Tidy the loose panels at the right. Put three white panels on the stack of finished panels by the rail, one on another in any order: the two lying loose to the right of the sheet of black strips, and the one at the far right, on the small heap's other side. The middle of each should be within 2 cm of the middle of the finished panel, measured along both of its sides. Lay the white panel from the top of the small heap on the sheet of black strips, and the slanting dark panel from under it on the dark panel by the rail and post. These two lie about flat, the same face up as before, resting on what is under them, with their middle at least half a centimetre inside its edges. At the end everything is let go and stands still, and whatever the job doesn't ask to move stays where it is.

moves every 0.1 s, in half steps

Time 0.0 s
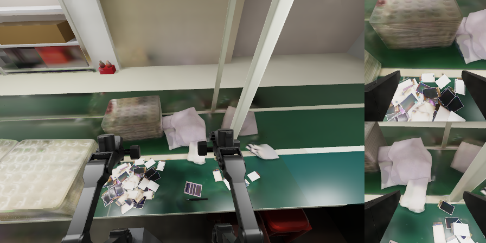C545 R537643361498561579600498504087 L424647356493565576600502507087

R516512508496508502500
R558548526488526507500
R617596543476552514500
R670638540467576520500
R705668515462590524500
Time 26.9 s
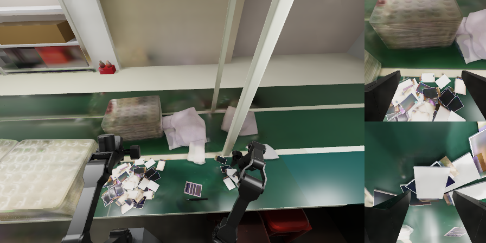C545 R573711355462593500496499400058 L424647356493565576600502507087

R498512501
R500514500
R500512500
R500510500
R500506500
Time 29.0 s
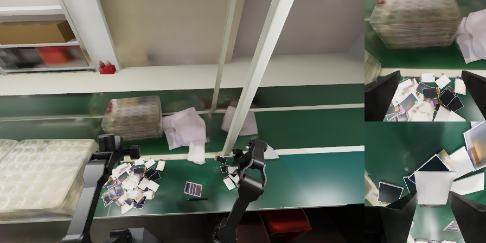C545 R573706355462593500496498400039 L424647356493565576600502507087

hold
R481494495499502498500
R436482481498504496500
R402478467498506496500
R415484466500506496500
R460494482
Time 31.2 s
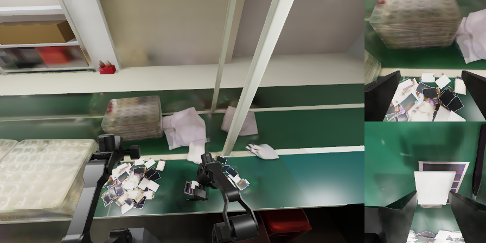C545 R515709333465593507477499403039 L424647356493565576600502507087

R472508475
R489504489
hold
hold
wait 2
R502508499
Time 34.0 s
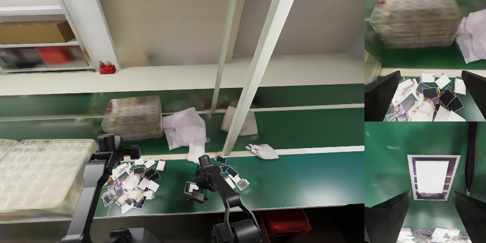C545 R513708331464593508477500403058 L424647356493565576600502507087

hold
R506500508500502500500
R526496526500510500500
R555494551500522500500
R584494567500530500500
R613494575500536500500
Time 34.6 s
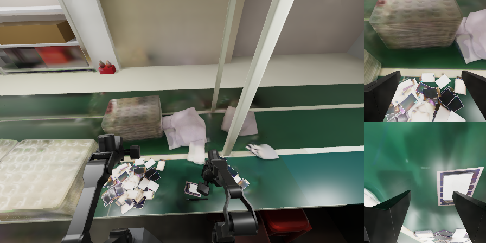C545 R526707342466593514461499408058 L424647356493565576600502507087

R638496573500540500500
R655500562500542500500
R663504543500540500500
R658506526500538500500
R640506509500532500500
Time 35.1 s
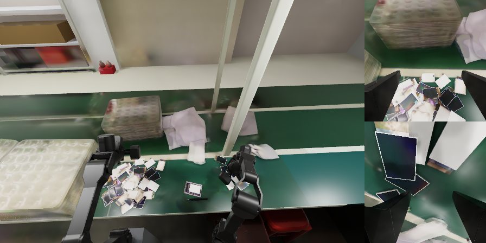C545 R561708353472593524434499425058 L424647356493565576600502507087

R610506500500524500500
R568504496500516500500
R525502498500506500500
hold
hold
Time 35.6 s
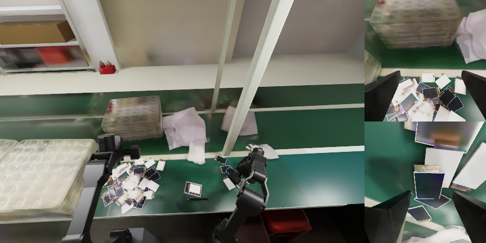C545 R576709353475593527426499433058 L424647356493565576600502507087

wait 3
R502512504
R502520506497500499500
R502520506
R501516502
R500516500
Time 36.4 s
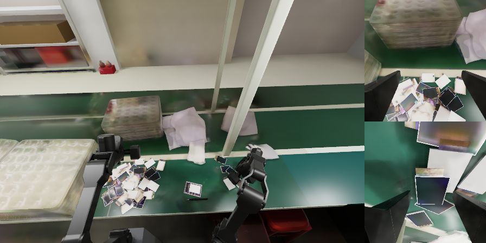C545 R576713354475593526426499433058 L424647356493565576600502507087

R499512498
R499510498
R500504500
hold
R500500500499500498476
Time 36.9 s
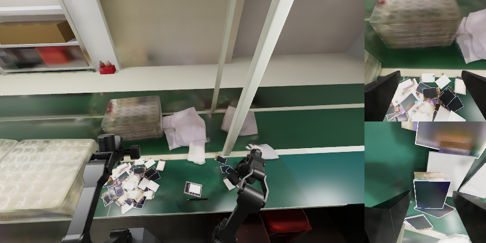C545 R576715354475593526426499433051 L424647356493565576600502507087

R502500499499500498476
R502500499500500500489
R500500500500500500495
R500500500500500500495
R500500500500500500495
R500488500500500500505
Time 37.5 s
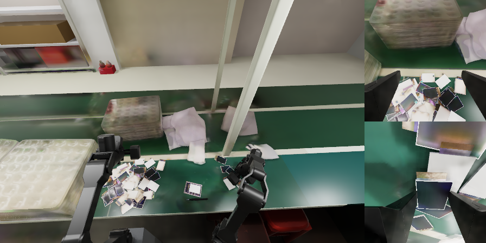C545 R576714354476593526426499433039 L424647356493565576600502507087

R500476500
R500474500
R500474500
R500470500
R500472500
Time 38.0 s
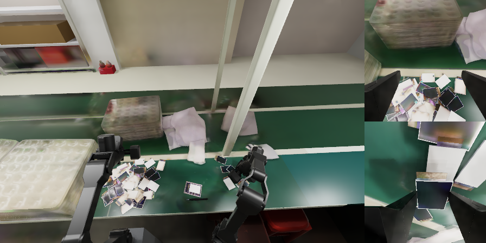C545 R576708354476593526426499433039 L424647356493565576600502507087

R500484500
hold
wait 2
R500500504
R493504514502508499500
R484506524504514500500
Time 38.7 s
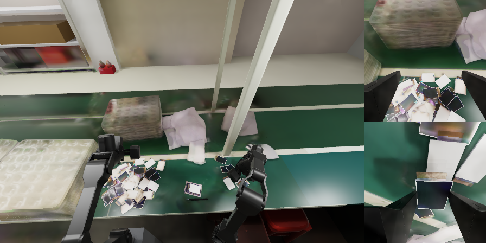C545 R575707356477593527424500435039 L424647356493565576600502507087

R475508534510520503500
R468506539512524504500
R462506544513528505500
R458504545514528507500
R455502542515526511500
